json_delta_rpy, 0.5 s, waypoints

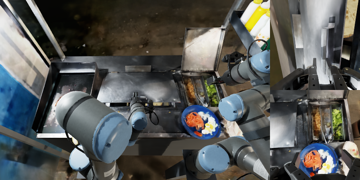R 334 -365 561, 39 1 -92, 1 -100 0, 88. L 384 65 344, 80 10 -59, -59 0 -80, 21. Camera -114 38 1181, 55 3 -83, 2 -100 -2

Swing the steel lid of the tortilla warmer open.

{"right": {"position": {"x": -6.2, "y": 1.2, "z": -15.5}, "rotation": {"roll": 0.1, "pitch": 1.0, "yaw": 0.0}}, "left": {"position": {"x": 14.7, "y": 0.6, "z": 33.4}, "rotation": {"roll": -1.4, "pitch": 4.3, "yaw": -1.1}, "grip": 0.23}}
